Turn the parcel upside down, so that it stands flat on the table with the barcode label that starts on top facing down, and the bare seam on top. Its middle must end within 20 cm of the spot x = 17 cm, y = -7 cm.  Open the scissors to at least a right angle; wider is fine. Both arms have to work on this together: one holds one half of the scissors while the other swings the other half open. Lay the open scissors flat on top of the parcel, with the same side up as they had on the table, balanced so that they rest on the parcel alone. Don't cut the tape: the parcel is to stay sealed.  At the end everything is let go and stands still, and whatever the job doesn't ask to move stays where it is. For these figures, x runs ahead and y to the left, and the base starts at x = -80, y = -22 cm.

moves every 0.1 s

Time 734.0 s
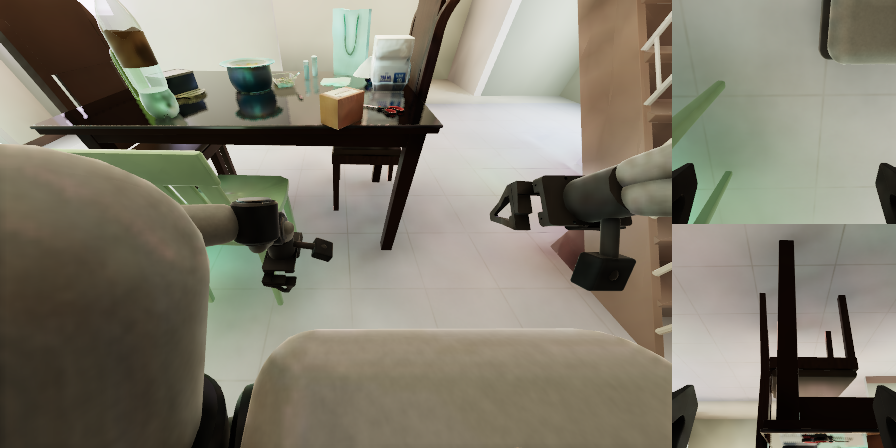C545 R581564313500583556400500500089e622561228 L474618317499600499500499400089e418530265

R496498501496503507490 L501490501501497496500
R493495502493506514490 L502481501503494491500
R490494503491507516483 L501470502504494490500
R488495503491506515490 L500468500503493491500e500469477
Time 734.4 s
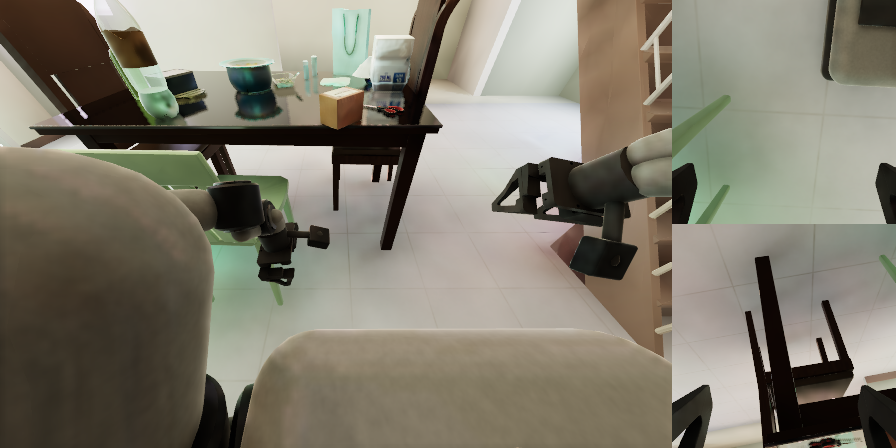C545 R577561314487586549402481507071e622559230 L476609317511599502507502400089e417525259

R491497503494504510494 L500477501502495495500e503474485
R491496503494505510489 L499472506504496495500
R488494503492506513489 L500467506504495493500
R491496503494504510495 L499475502503495494500
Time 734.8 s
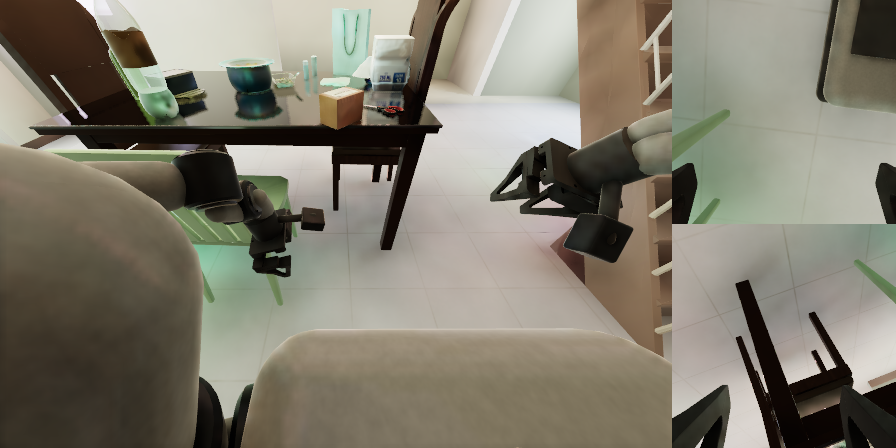C545 R573558315477587543407468516056e623558232 L476598317520598506514504401089e417515252

R491496503494504510490e502503507 L500473505504495494500
R487494503493505514490e502504507 L502469502503494492500
R491491502496504510494 L501473504504496495500e508481480
R491490502496505510490 L500472504504496495500e509482478
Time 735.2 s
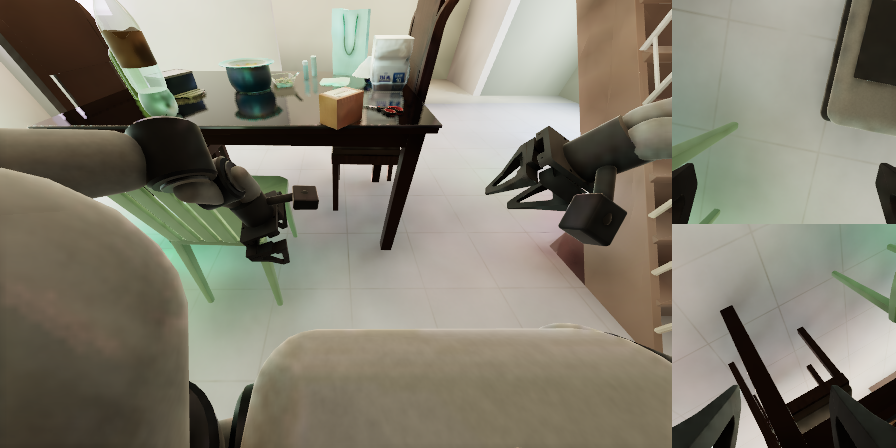C545 R569556316465586537414455524043e624558234 L477588317528595510521504402089e419509244

R487492504493506514490 L502465505504495492500
R490495503495504511494 L502468508505496494500
R491495503494504510489 L499473503503495495500
R487492504493505513489 L502469501502495492500
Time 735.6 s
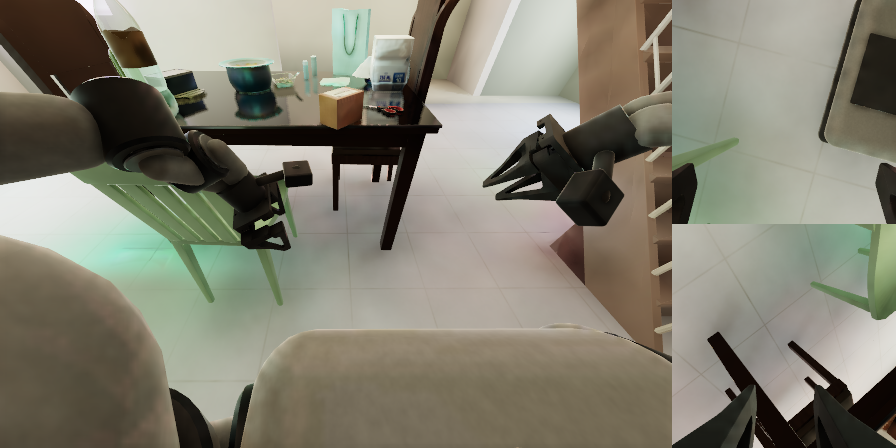C545 R565553317453582533425444534025e624558235 L478576318537592516528506404089e421505237

R490495503494504511494 L500473503503496494500
R490495503494504511490 L500473503503495494500
R488493504493506514490 L503468502503494492500
R490496503494504510494 L500472504503496494500
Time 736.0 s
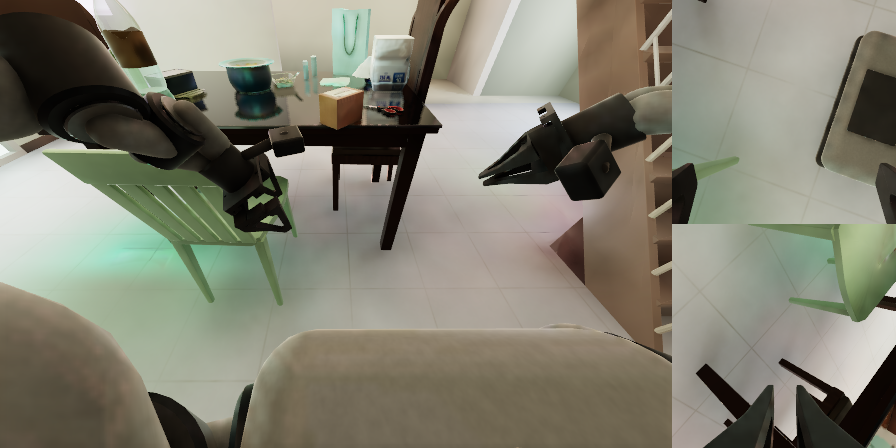C545 R561549319442576530438435543011e624558235 L479564319544587523534507406089e423502230

R490496503494504510490 L499472504503495494500
R486494503492505514490 L501469502502494492500
R489496502494504511500 L500473503503496494500
R490497502494504510500 L499473503503495494500
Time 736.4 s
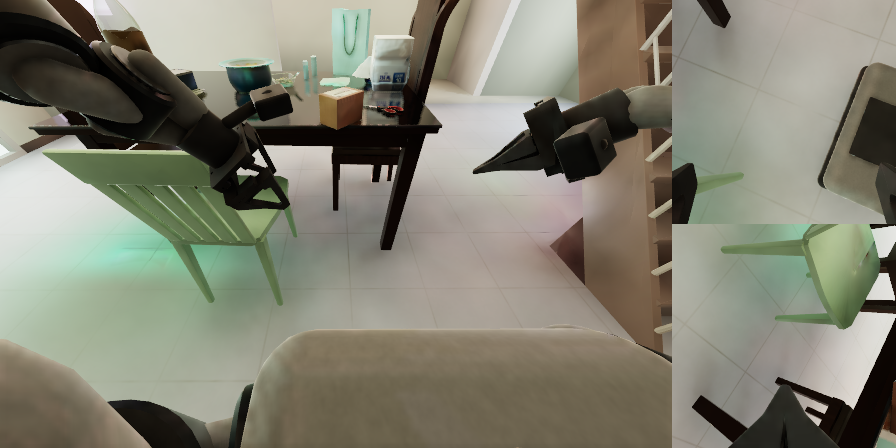C545 R556546320432568528451430552000e624558235 L480554320551581528541506409089e424501225

R487495503492505513500 L502468501502494492500
R490497503494504510500 L500472503503495494500
R490497503494504511500 L498473503503495494500
R487495503492505513500 L500470503503495493500
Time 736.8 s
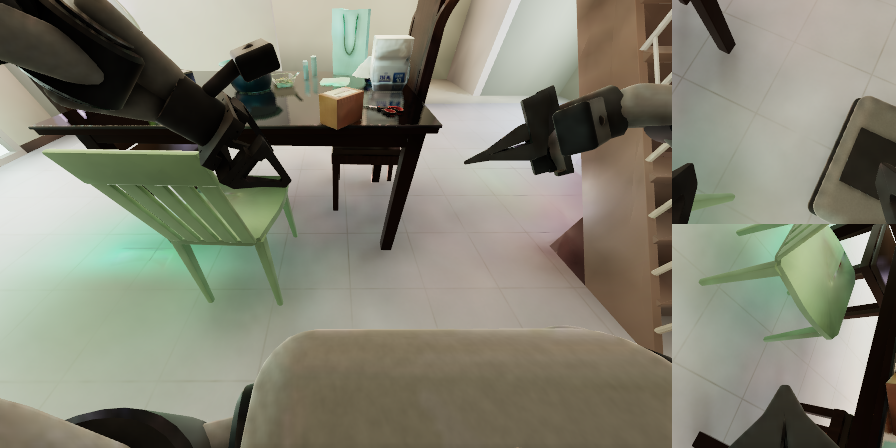C545 R552542321423557528467427560000e624558235 L481542320558574533546504411089e425501221

R490497503493504510500e500505502 L499473503503495495500
R492498502495503509500e500505502 L499478503502495495500
R493492502497503509500 L499480502501495495500
R493492502497503508500 L498480503502496496500
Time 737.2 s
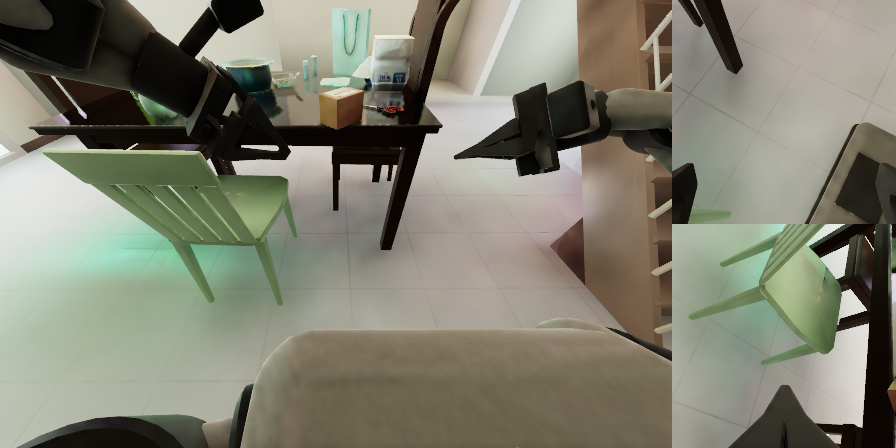C545 R548541322417549527479429567000e624559236 L482533321561569538551502414089e426500219

R494497502496503506500 L499483502502497497500
R495499501497502505500 L499488502502497497500
R496499501497502505500 L498490502502496497500
R497499501496503506500 L498491502501496497500
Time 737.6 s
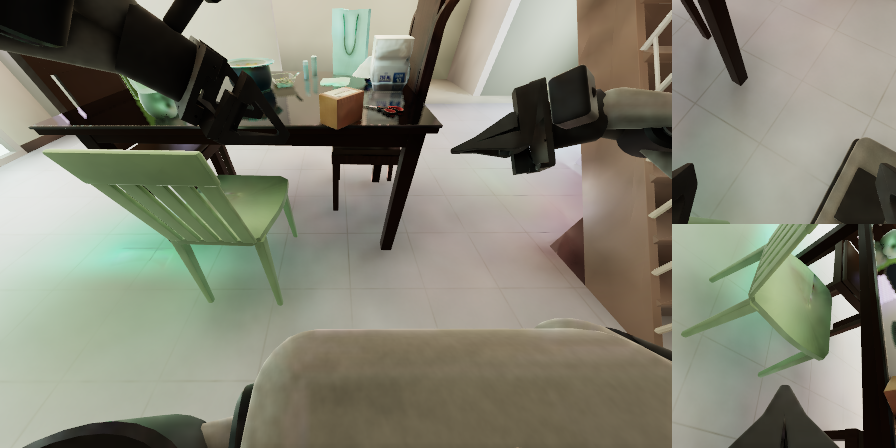C545 R546539323414543527487430570000e624559236 L482529321563565542554502416089e426500218

R497501501496503505500 L498492502501497497500
R498501501497502505500 L498494502501498497500
R498501500498502505500 L498494501501497497500
R499501501497502505500 L499493502501497498500
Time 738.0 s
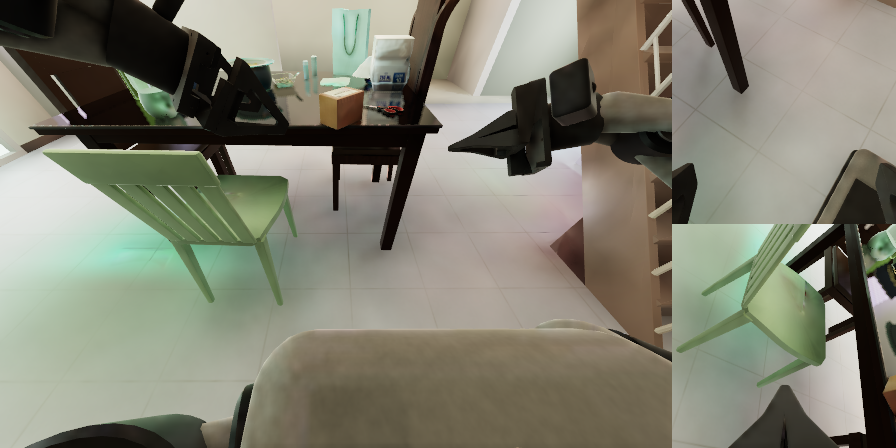C545 R545538323412538528493431572000e624559235 L482526321564562544557500418089e427501216

R499502501497502504500 L499494502502498498500
R499502501498501503500 L499497501e502506498
R499503500 L498498501e502505499
R500503500 L502495501
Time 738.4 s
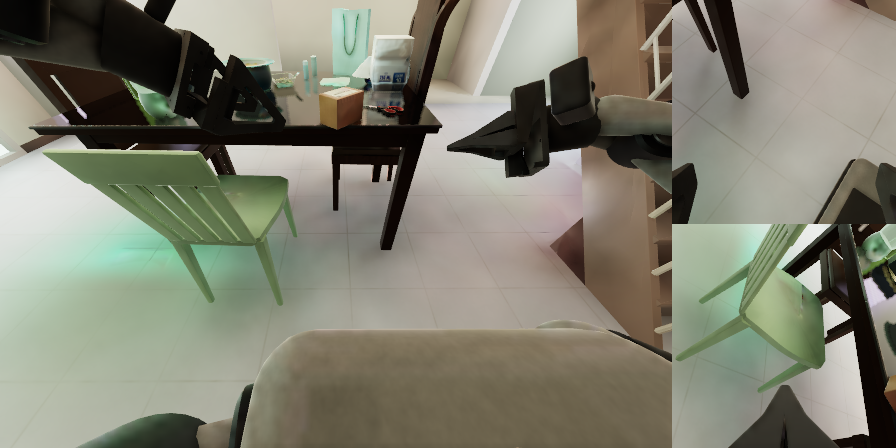C545 R545538323411536529496432574000e624560235 L481525321565560546558499419089e427502215

R500502500 L503494501
R500502500
hold
hold
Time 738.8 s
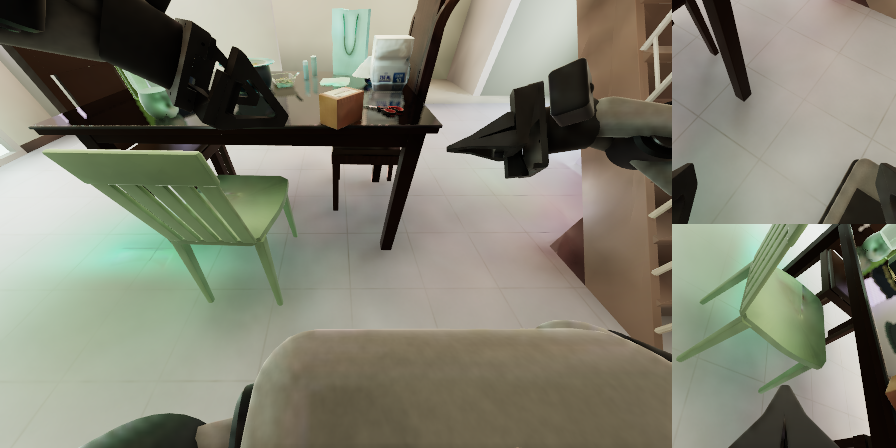C545 R545539323411536529496433574000e624560235 L482524321565560546558500418089e427502216

hold
B504497501
B509495504
B513493505
B516491506
B517490507
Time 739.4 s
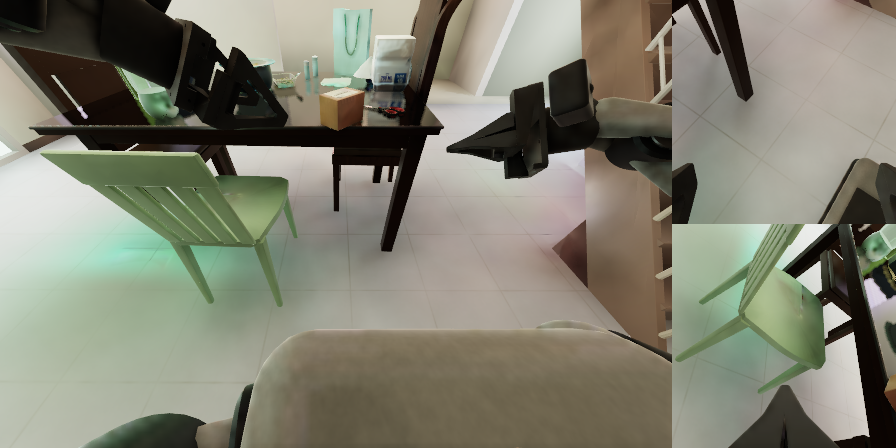C545 R543539327411536528496433574000e622561239 L480525326565560546558500418089e425502220

B517489507
B517489507
B517489508
B517490508
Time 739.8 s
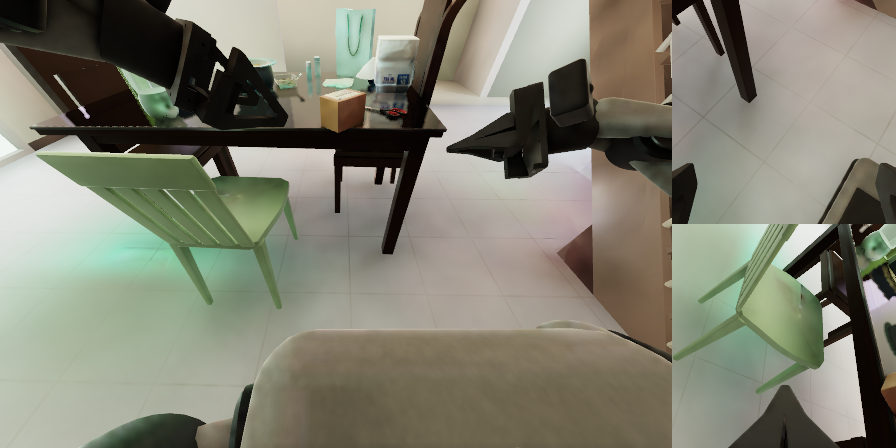C545 R542537327411536529497433574000e620558238 L478523325565560546558500418089e423500220

B517490507
B517490507
B517489507
B517489507
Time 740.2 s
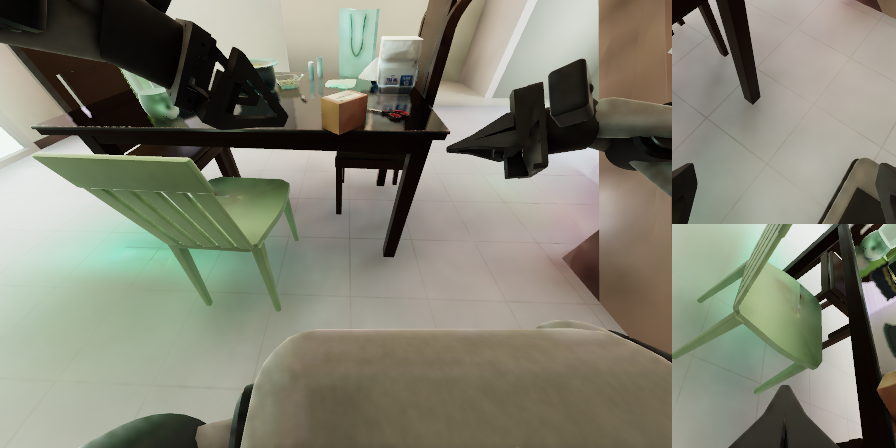C546 R545541322411536529497433574000e623563233 L482527321566560546557500418089e426504216

B517489507
B517489507
B517490507
B516490507
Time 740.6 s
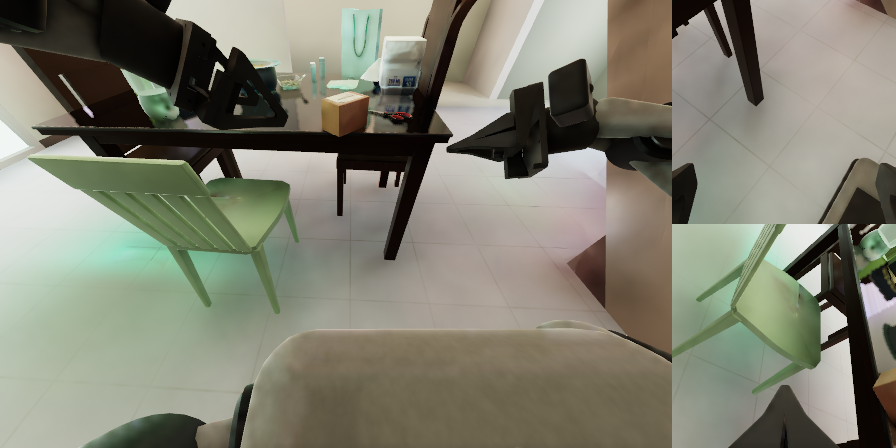C546 R543536325411536529497433574000e621557236 L480522324565560546557500418089e425499218

B516490507
B516490507
B517489508
B517489507
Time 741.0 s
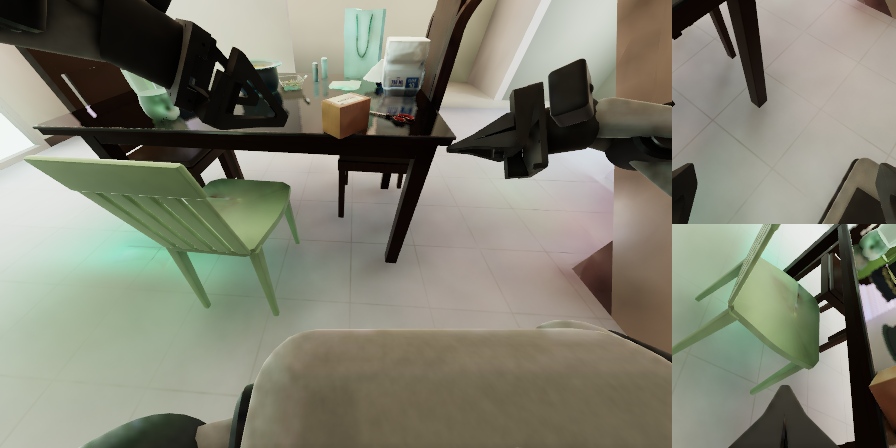C546 R540538326411536528496433574000e619559238 L476524324565560547559500419089e422501218

B517489508
B517489507
B517490507
B517490507
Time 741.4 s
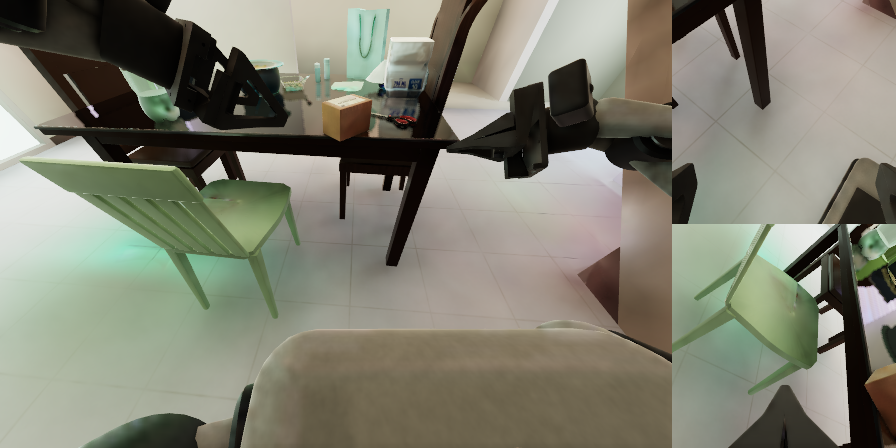C546 R543537327411536529497433574000e621558238 L479522325565560546558500418089e425500220

B517490507
B517489507
B516489507
B516489507
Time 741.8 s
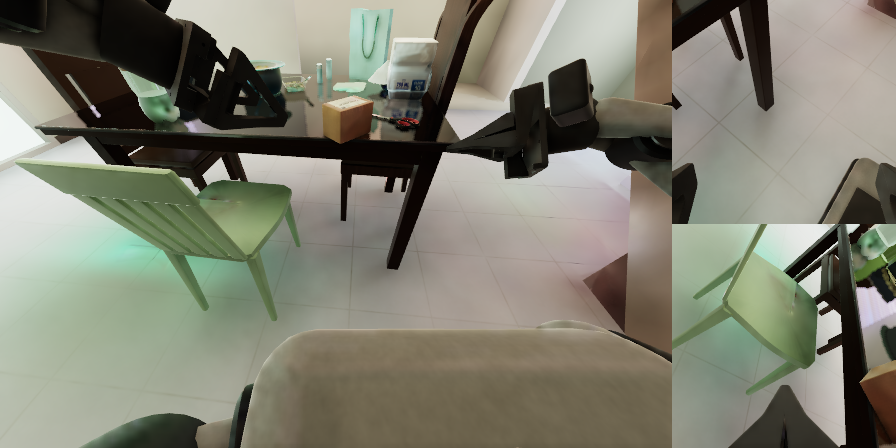C546 R543537329411536529497433574000e621558240 L480523328565560546557500418089e424500222

B516489508
B517490508
B517490507
B517490507
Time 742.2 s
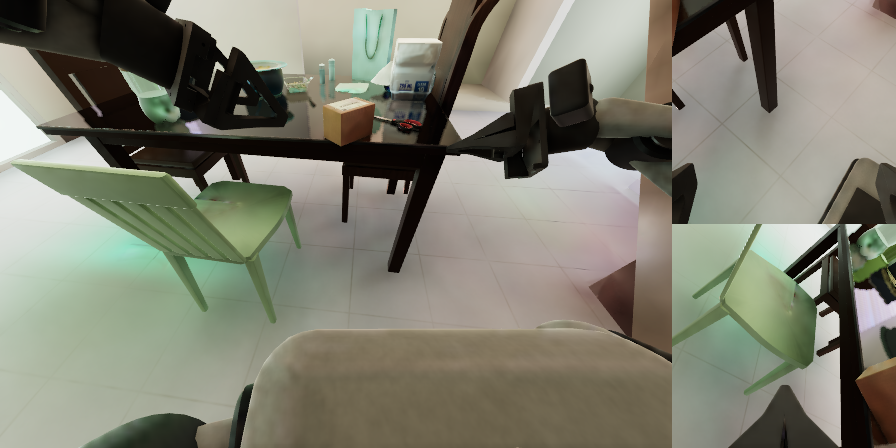C546 R546537328411536529497433574000e624558239 L483523327565560546557500418089e427500221

B517490507
B517489507
B517489507
B517489507
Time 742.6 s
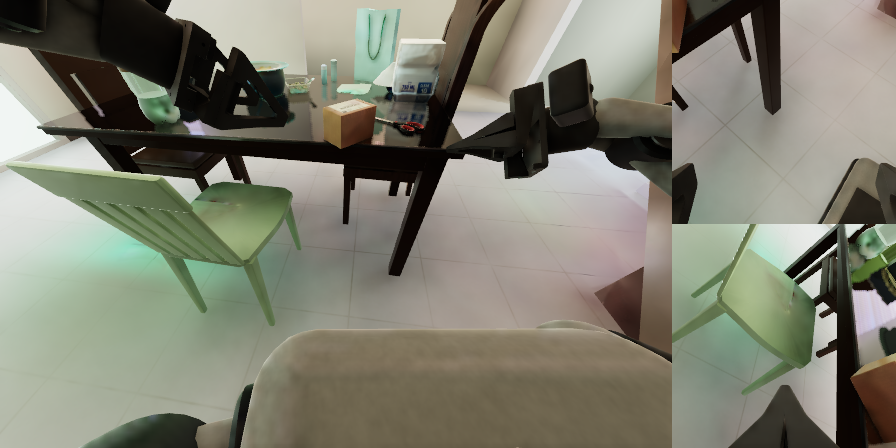C546 R540534325411536528496433574000e619556237 L477520323565560547558500419089e422497217

B517489507
B516489507
B516490507
B516490508
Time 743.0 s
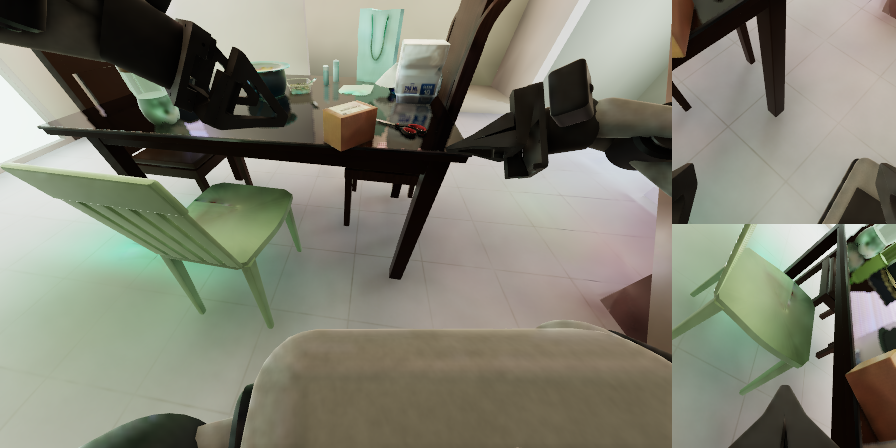C545 R544538326411536529497433574000e622559237 L480524325565560546558500418089e425501219

B516490508
B517490507
B517489507
B517489507
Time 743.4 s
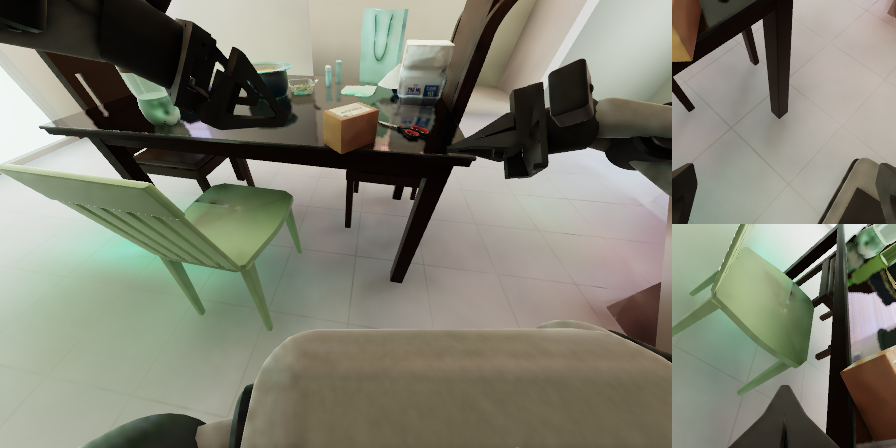C547 R542537324411536527496433574000e622559237 L479523322565560547559500419089e425500215

B517489507
B517489507
B517489507
B516489507
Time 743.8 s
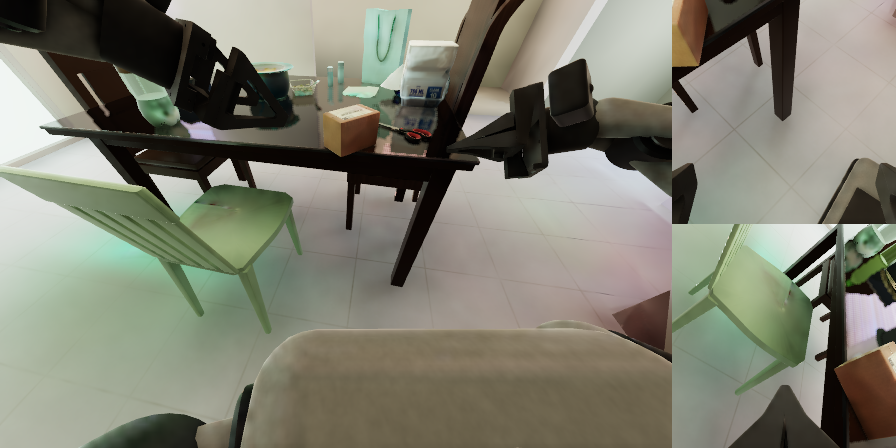C545 R542537329411536529497433574000e620558240 L479523328565560546557500418089e424500222

B516490507
B516490508
B516490508
B517490507
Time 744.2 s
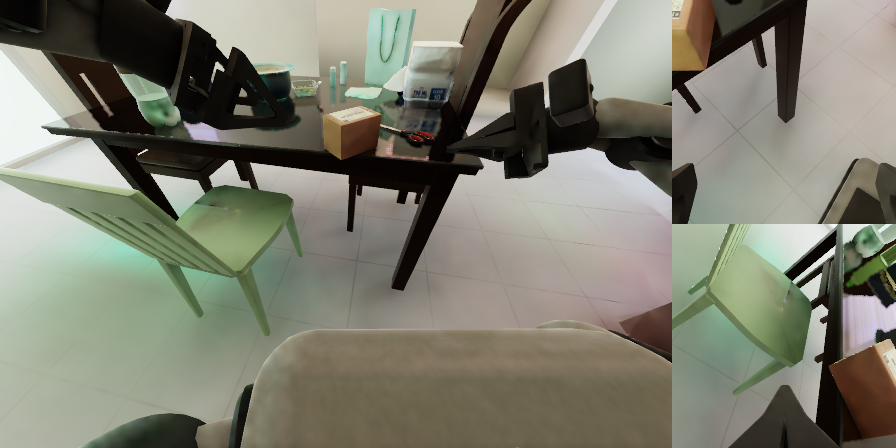C545 R541537327411536529497433574000e619558237 L478523326566560546557500418089e422500221

B517489507
B517489507
B517489507
B517489507
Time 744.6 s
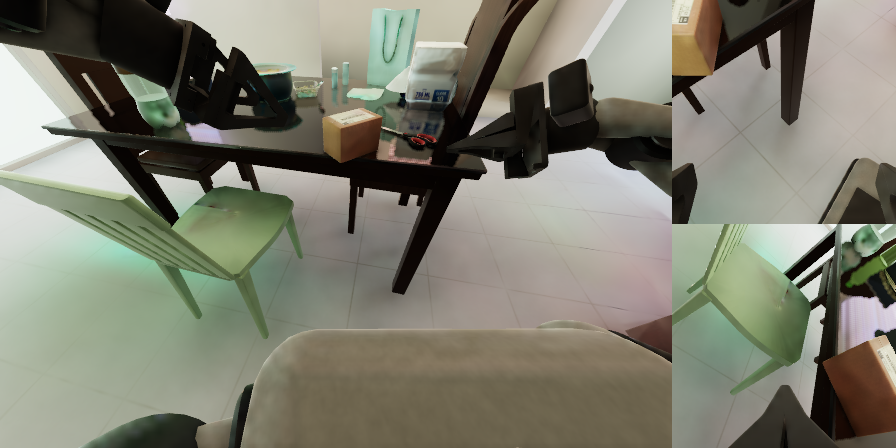C546 R543539326411536529497433574000e621560237 L480524324565560546557500418089e424501219

B516489507
B516489507
B516490507
B517490508
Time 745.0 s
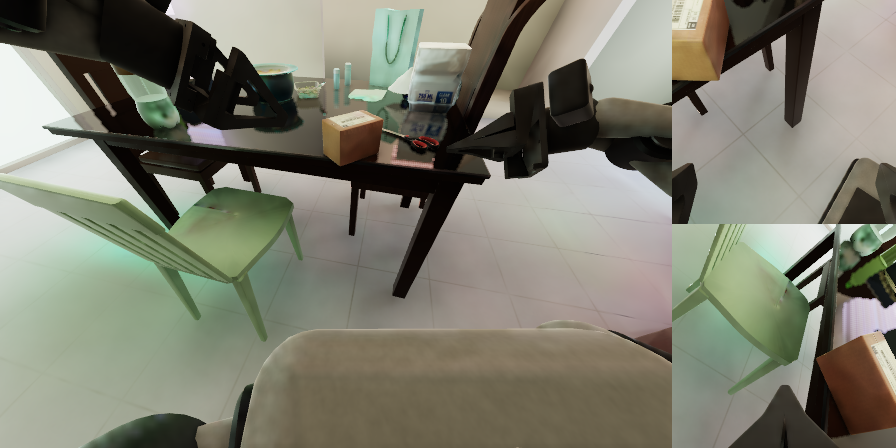C547 R546542324411536529497433574000e624563235 L483527323565560546557500418089e427505218

B517490508
B517489507
B517489507
B516489507
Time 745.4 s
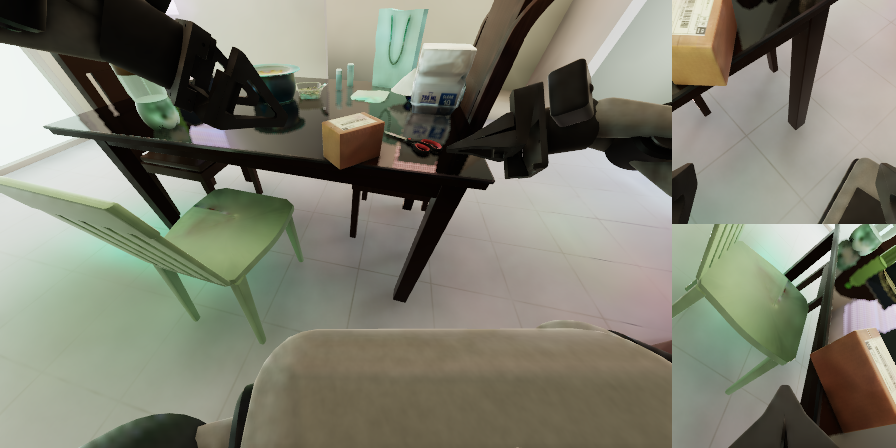C546 R546539325411536529497433574000e624561236 L482525323565560546558500418089e427502217

B516489507
B516490507
B516490507
B517490507
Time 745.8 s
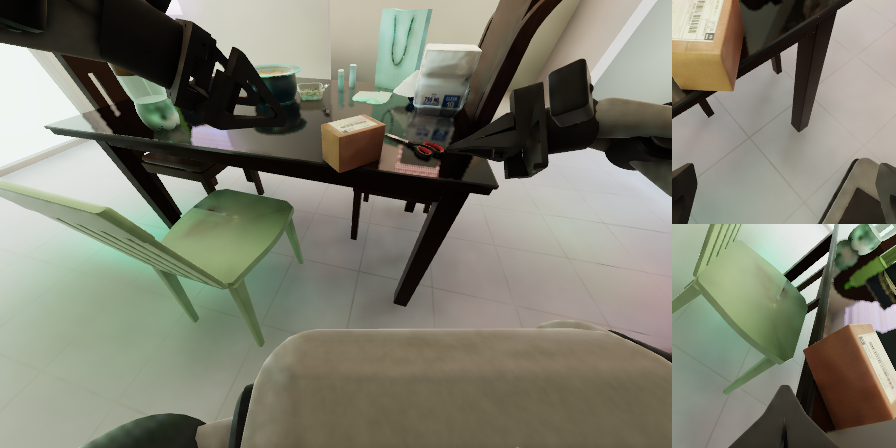C546 R541537327411536528497433574000e620558238 L478523325565560546558500419089e423500220

B517489507
B517489507
B517489507
B516489508
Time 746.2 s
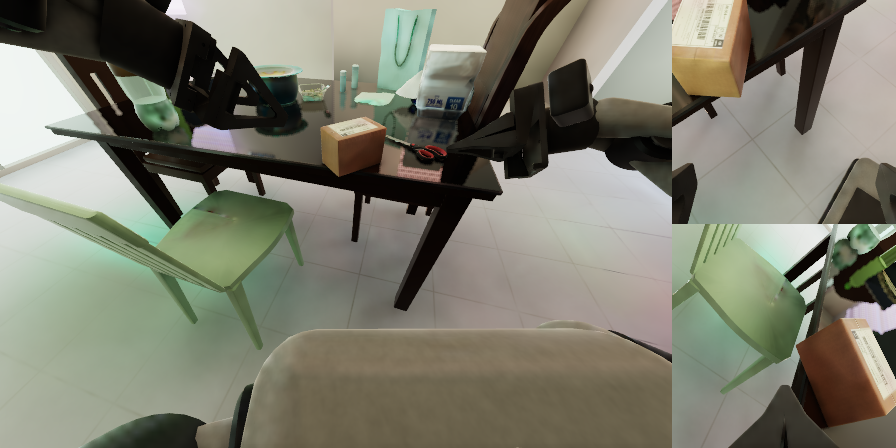C546 R545537324412536530498433574000e622558234 L482522323566560545556500417089e425500219

B516489508
B516489507
B516489507
B517490507
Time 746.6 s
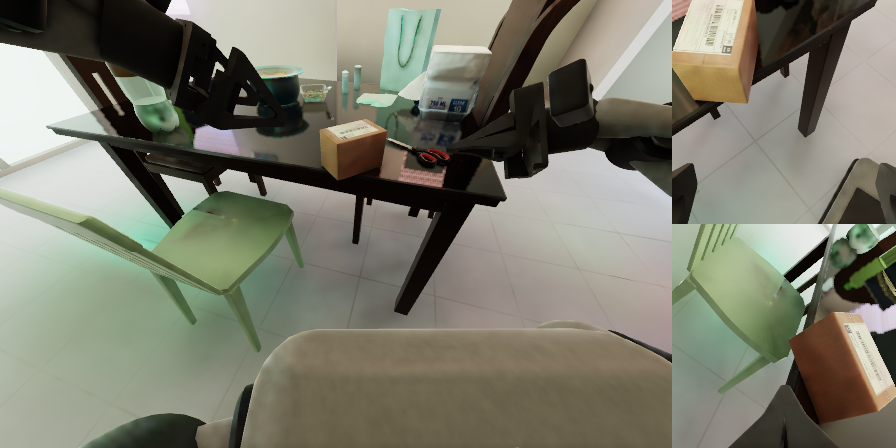C546 R540538328411536529497433574000e619559239 L477523327565560546558500418089e422500221

B517490507
B517490507
B516489507
B516489507
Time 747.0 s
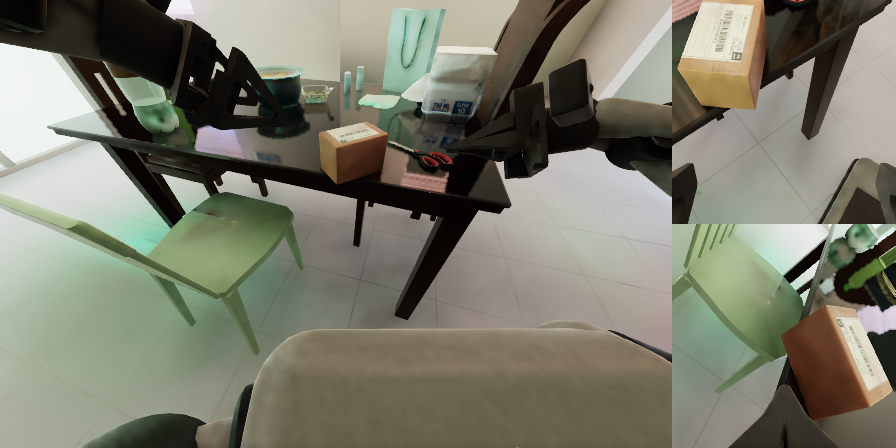C546 R542536325411536529497433574000e620557236 L479522324565560546557500418089e423499219

B516489507
B516489507
B517489507
B516490507
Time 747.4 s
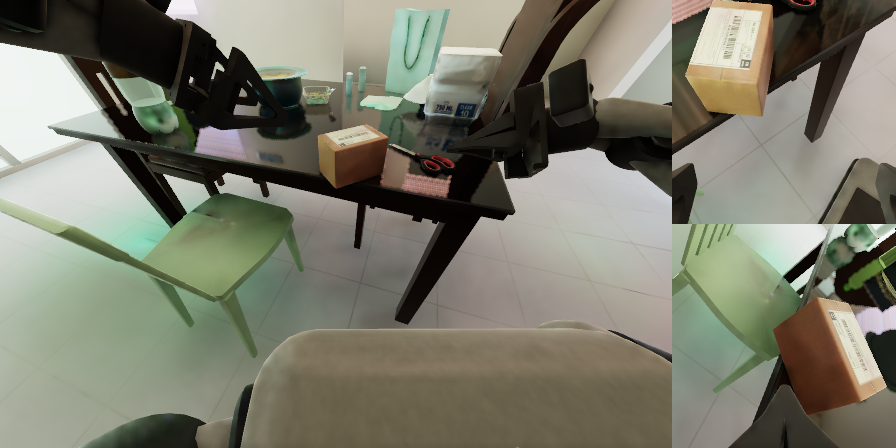C545 R547535327411536529497433574000e625556238 L483521325565560546558500418089e428498220

B517490508
B516490508
B516489507
B516489507
